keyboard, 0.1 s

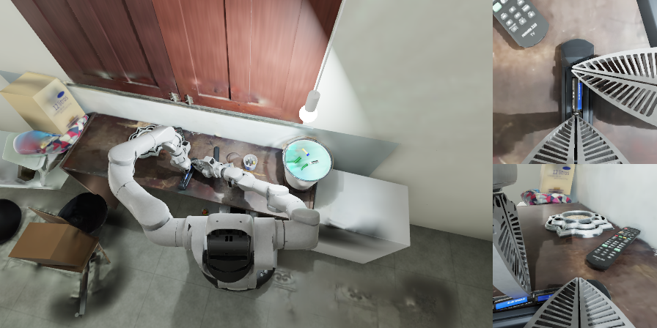R -303 1364 763, -80 38 46, 49 0 87, 0. L -335 1359 697, 0 100 3, 95 1 -31, 0. Camera 1403, 1 87 49, 100 -1 0

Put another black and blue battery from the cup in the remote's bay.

L> f1 w1
